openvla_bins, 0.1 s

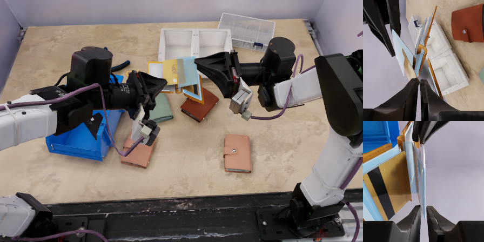R 45 -140 678, -100 4 -3, 0 -54 -84, 7. L -47 -85 645, 84 -5 53, -39 62 68, 2. Camera 702, 0 -53 -85

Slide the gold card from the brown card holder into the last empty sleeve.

128 128 128 128 128 128 7 129 128 128 128 128 128 0
